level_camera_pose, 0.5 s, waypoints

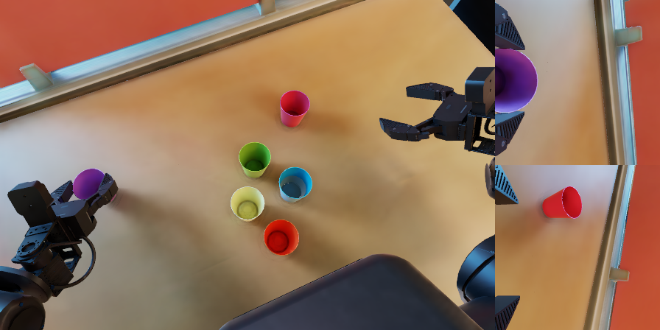R 336 627 392, -60 58 56, 68 -1 74, 108. L -367 674 216, -17 64 75, 98 0 22, 78. Camera 766, 0 93 36, 100 0 0
R584657348440558556568499574108 L408668304483564575598500522078

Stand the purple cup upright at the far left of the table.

L406671303483564575598500522036
